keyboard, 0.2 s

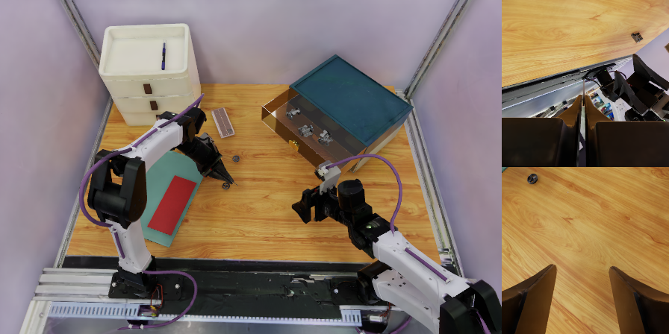R 144 861 389, -60 48 65, 79 24 56, 61. L -71 834 451, 63 76 -15, 71 -49 50, 1. Camera 957, -1 86 51, 100 1 0

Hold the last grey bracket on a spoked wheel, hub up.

R> d20 f3 s1 e5 l2 L> a5 f1 w5 q4 j4 x1
